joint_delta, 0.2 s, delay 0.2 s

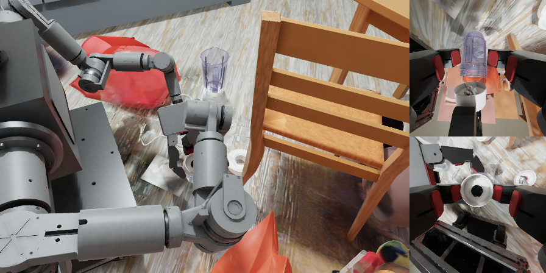R joints -14 77 13 -81 -93 -77 -117, 425 -48 254, -3 40 -92, 2 -92 -40, 60. L joints -116 -96 119 -66 -52 73 -110, 443 -17 151, -4 -74 -67, 100 -9 3, 49. Camera 190 -667 1179, 27 60 -76, 91 -41 0

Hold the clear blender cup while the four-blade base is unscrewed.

R471474546568572493269489 L500500500500500500500490
